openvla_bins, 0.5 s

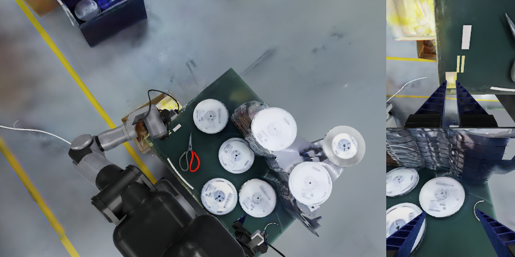R 272 415 1152, 51 -50 70, 75 65 -8, 103. L -163 21 1284, 0 15 99, 68 73 -11, 20. Camera 1320, 0 -15 -99

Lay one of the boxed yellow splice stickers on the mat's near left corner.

128 128 128 128 128 128 255 116 147 137 128 127 123 21
